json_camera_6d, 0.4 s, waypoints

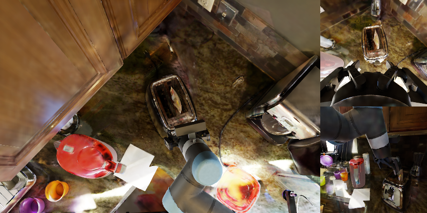R 80 89 977, -14 -25 96, 97 -22 9, 85. Camera 1249, 0 -21 -98
{"arm": {"position": [0.080, 0.089, 0.977], "rotation": [-0.189, -0.943, -0.272, 0.972, -0.220, 0.086], "gripper": 0.085}}

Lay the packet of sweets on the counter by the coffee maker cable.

{"arm": {"position": [0.096, 0.061, 0.991], "rotation": [-0.324, -0.878, -0.353, 0.924, -0.374, 0.082], "gripper": 0.085}}
